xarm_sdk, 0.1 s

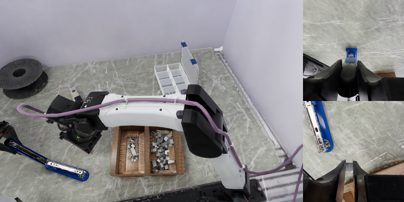R 200 135 100, 25 38 -89, 83 -56 -1, 12. L 247 373 93, -8 -16 -98, 90 -43 0, 27. Camera -137 -12 711, 62 -11 -77, -18 -98 0
right.set_servo_cartesian([200.0, 135.3, 100.0, -179.6, -27.1, 56.0])
right.set_gripper_position(120)
left.set_servo_cartesian([247.1, 373.5, 93.5, 179.9, 10.4, 64.2])
left.set_gripper_position(256)

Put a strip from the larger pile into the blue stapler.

right.set_servo_cartesian([210.3, 188.5, 56.0, -180.1, -26.8, 63.7])
right.set_gripper_position(71)
left.set_servo_cartesian([247.3, 373.5, 93.7, 179.9, 10.3, 64.2])
left.set_gripper_position(199)
